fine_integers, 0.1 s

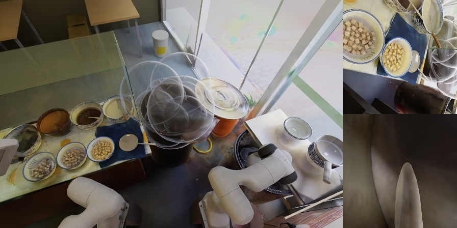R 278 -629 -290, 26 48 -84, -37 -75 -55, 30. L 160 654 412, 33 -58 -74, 47 -58 67, 11. Camera -154 -25 1219, 56 -2 -83, -2 -100 1
27807,-62853,-28950,-25051,5873,-2052,2962,16044,65382,41219,22889,7642,1778,1079

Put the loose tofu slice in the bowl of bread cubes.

27814,-62561,-28802,-24730,5812,-2100,2971,16051,65386,41216,22879,7650,1791,1327
